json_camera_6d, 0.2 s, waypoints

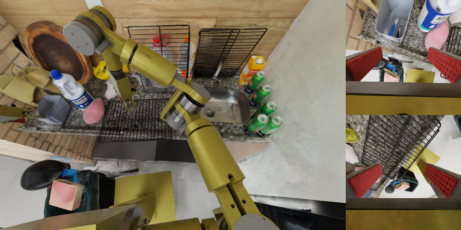R -207 -35 617, -10 54 83, 58 71 -39, 83. L -660 17 651, -7 14 99, 97 -24 10, 83. Base. Camera 916, -2 -47 -88
{"right": {"position": [-0.207, -0.035, 0.617], "rotation": [0.806, -0.444, 0.391, 0.582, 0.711, -0.393], "gripper": 0.083}, "left": {"position": [-0.660, 0.017, 0.651], "rotation": [-0.249, -0.962, 0.117, 0.966, -0.238, 0.101], "gripper": 0.083}, "base": [0.000, 0.000, 0.000]}

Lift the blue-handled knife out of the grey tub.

{"right": {"position": [-0.207, -0.036, 0.617], "rotation": [0.806, -0.445, 0.391, 0.583, 0.711, -0.393], "gripper": 0.083}, "left": {"position": [-0.660, 0.017, 0.651], "rotation": [-0.248, -0.962, 0.117, 0.966, -0.237, 0.101], "gripper": 0.083}, "base": [0.010, -0.001, 0.004]}
